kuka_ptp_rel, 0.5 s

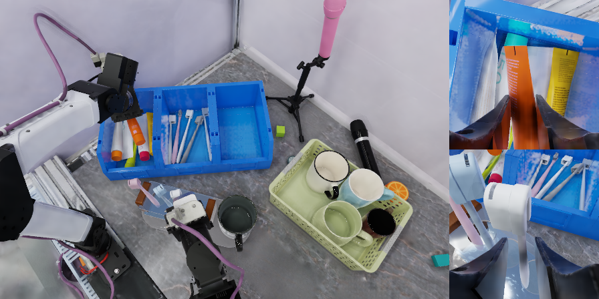R joints 66 115 60 50 -4 -3, 215 212 132, 34 94 -10, 94 -34 3, 26. L joints 29 83 55 -28 -24 -29, 271 514 108, 25 60 -76, 91 -42 -3, 21. Camera 145 -3 767, 32 33 -89, 73 -69 0

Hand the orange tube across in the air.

R: PTP_REL {A1 -0.28, A2 -9.39, A3 -8.65, A4 -1.47, A5 -0.33, A6 0.17}
R: GRIP(27.9)
L: PTP_REL {A1 -0.85, A2 -5.06, A3 10.36, A4 -13.72, A5 2.80, A6 3.05}
L: GRIP(0.0)
